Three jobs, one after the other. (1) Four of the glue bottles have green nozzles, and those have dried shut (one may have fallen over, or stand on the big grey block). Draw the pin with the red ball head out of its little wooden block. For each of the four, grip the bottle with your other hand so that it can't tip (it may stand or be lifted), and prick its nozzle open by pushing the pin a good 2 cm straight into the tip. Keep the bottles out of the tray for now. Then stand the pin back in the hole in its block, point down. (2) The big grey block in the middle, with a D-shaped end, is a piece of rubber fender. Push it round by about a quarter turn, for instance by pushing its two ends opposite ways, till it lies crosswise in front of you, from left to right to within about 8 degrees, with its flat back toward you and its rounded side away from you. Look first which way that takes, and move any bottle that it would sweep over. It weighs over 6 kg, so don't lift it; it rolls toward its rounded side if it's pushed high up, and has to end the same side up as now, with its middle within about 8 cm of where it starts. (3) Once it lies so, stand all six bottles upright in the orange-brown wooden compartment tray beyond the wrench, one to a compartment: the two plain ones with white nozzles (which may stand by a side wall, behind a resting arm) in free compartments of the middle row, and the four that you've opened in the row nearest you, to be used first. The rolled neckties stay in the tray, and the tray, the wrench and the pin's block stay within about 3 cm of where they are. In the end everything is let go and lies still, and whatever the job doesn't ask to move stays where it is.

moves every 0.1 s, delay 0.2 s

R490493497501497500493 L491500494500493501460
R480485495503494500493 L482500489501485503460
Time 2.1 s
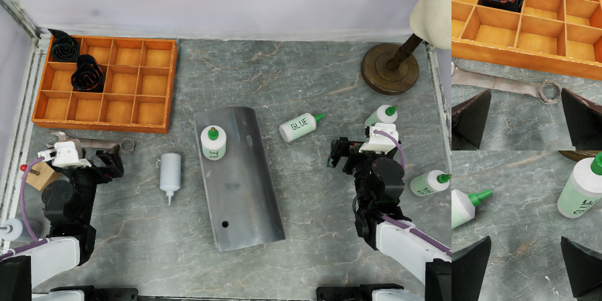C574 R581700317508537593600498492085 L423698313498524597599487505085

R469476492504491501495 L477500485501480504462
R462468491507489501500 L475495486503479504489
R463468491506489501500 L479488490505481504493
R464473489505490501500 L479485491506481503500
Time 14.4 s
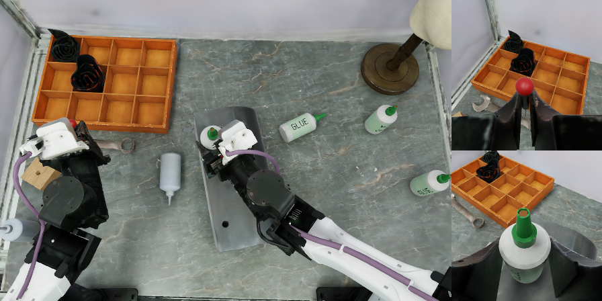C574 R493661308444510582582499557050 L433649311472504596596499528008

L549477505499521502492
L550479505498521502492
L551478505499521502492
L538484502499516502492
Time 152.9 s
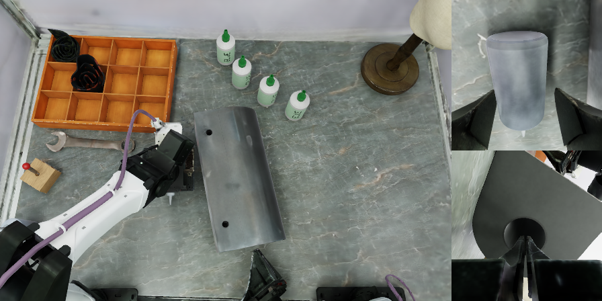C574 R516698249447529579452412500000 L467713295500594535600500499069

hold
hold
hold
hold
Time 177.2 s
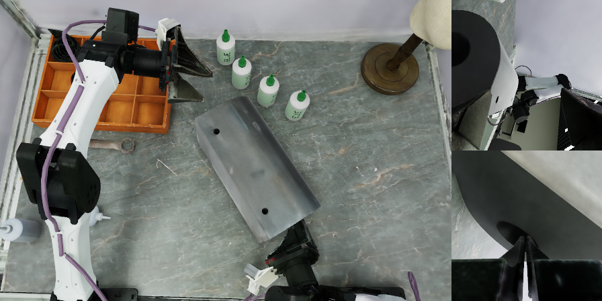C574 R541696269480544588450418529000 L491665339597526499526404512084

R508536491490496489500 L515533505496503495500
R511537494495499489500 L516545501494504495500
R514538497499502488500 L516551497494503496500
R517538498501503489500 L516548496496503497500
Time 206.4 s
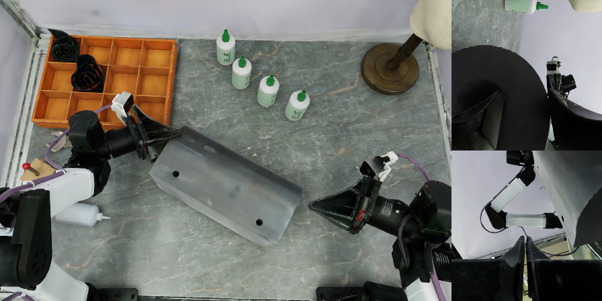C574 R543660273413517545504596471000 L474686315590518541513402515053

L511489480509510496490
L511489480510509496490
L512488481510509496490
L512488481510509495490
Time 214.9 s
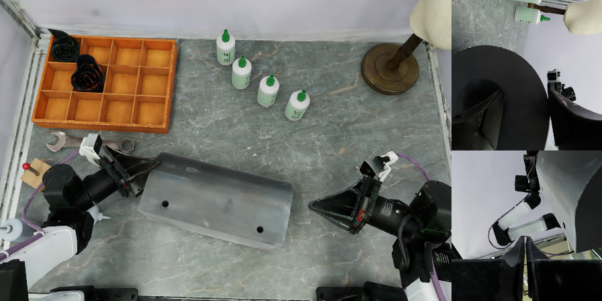C574 R543660273413517545504596471000 L463686298575522563512403520053

L499506510500495504490
L499506510500495504490
L499506510500495504490
L499506510500495504490
L499506510500495504490
L499506510500495504490
L499506510500495504490
L499506510500495504490
L499506509500495504490
L498508507498495503490
L498511505497496503490
L498513503496496503490
L498515501494496503490
L498517499493497502490
L498518498492497502490
L498518498493497502490
L498518498493497502490
L498518498493497502490
L498517498493497502490
L498517498493497502490
L498517499493497502490
L498518498493497502490
L498518498493497502490
L497519497491497502490
L496521495490497502490
L496521495490497502490
L496521495491497502490
L496521495490497502490
L496521495490497502490
L496521495490497502490
L496521495491497502490
L496521495491497502490
L497520495491497502490
L497520495491497502490
L497520495491497502490
L497520495491497502490
L497519495491497502490
L497519495491498502490
R502513501 L499510497497499502530
R505527501502500501500 L500501499504501503530
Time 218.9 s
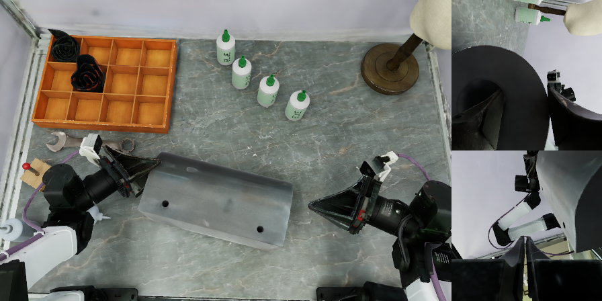C574 R543660273413517545504596471000 L463686298575523563512403520053

R505541502 L500500499504501503528
R505550502502498501500 L502493500508503503500
R503544502504497501500 L502491501510504502500
R504540503506499499500 L497490500510504502500
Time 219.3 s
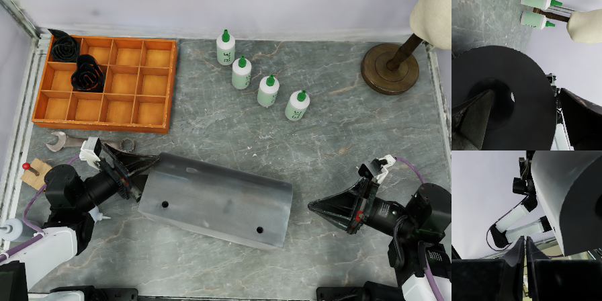C574 R544668274413517546502595470000 L462689298572527564511404527081

R505540503508501498500 L492489499510504502500
R504532502509501497500 L491489499510505502500
R503534502507501497500 L485487496511506502500
R501535500507501496500 L482486494511508502500
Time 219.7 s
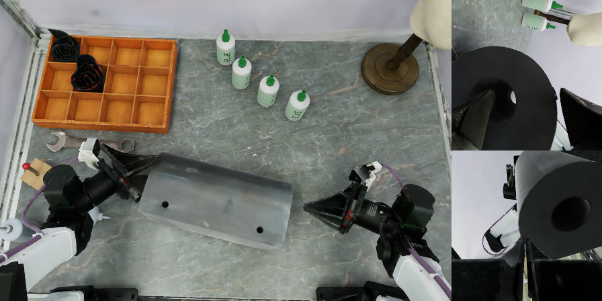C574 R545683275413518546500593464000 L460689298571528565511405529081

R495532500507498496500 L483484494512508502500
R490527500507495496500 L487482495512509502500
R485516503509492496500 L493478496513510503500
R481511504510489497500 L495476497513511503500
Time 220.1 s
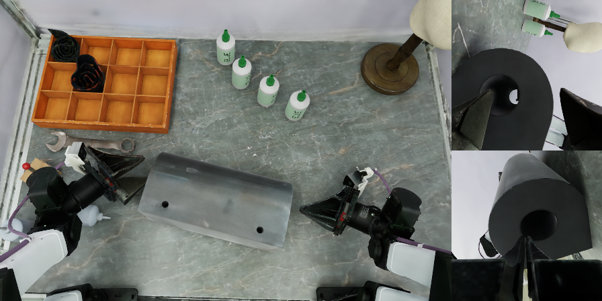C574 R545695275413519545501592462000 L452689298569529567507406533081

R487505506509492497500 L495472498514510503500
R493502506508496498500 L495470498513509503500
R498499504506499498500 L496462498513509503500
R499500501504500498500 L498458497513509503500
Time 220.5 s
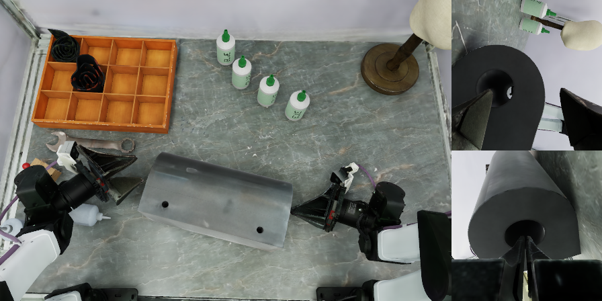C574 R541698276409518537505594466000 L449685297570528566507406532081

L499457498513509503500
L500463497511509503500
L501474496510509503500
L501477496510508503500
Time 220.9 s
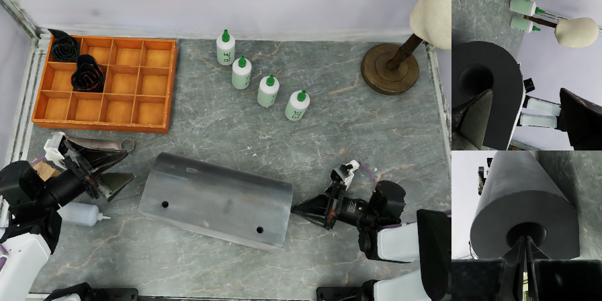C574 R541698276409518538506595469000 L448676297570526566508405530081

L502478497511508503500
L502475498512508503500
L502473499513508503500
L501473499514508503500
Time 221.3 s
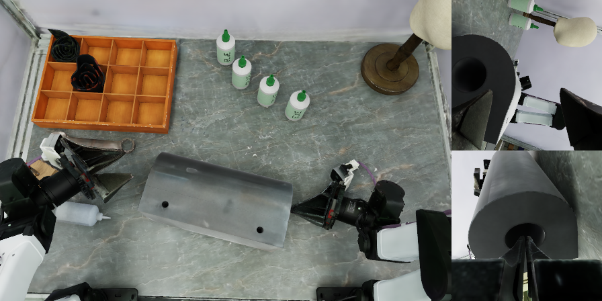C574 R540698276409518538507595470000 L447673297571528565507406533081

L501474499514508503500
L501475499514508504500
L502477500514508504500
L502479500514508504500
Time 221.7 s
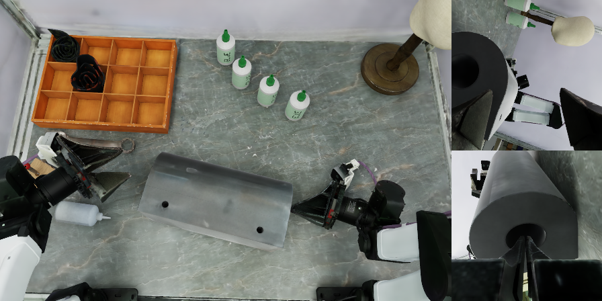C574 R540698276409518538507595470000 L447670297571528565507406533081

L502482499514508504500
L502483499514508504500
L502483500515507504500
L502482500515507504500
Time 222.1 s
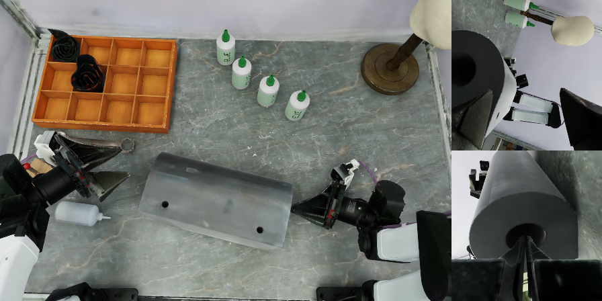C574 R540698276409518538507595470000 L447669296571529564507406534081

L502484501514507503500
L502487501512506503500
L501492501509504502500
L500498500504502501500
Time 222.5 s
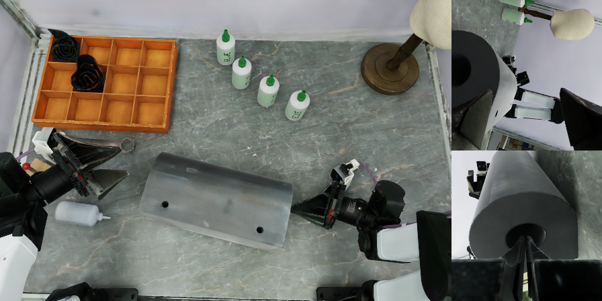C574 R540698276409518538507595470000 L447666296573525563510404527081

hold
L500503500
L500503501
L500503501
